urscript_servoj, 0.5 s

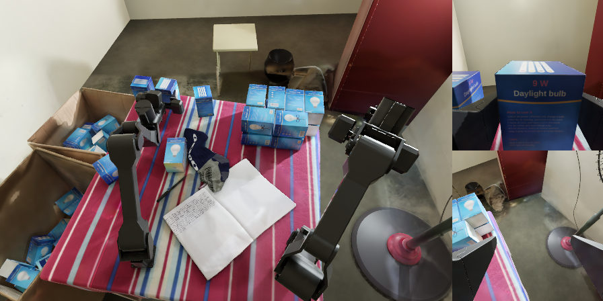R joints -35 56 70 -55 1 1, 225 -393 292, 62 -45 -64, -59 -81 -1, 86. L joints 5 139 76 65 17 0, 619 232 96, 98 -21 3, -21 -98 0, 65. Camera -195 -42 857, 57 3 -82, 1 -100 -3
servoj([-0.6140, 0.9702, 1.2293, -0.9541, 0.0120, 0.0155]) # right
rq_move(0) # right
servoj([0.0819, 2.4279, 1.3262, 1.1329, 0.2885, -0.0073]) # left
rq_move(62) # left

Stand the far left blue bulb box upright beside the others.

servoj([0.0824, 2.4636, 1.3322, 1.1621, 0.2937, -0.0052]) # left
rq_move(68) # left
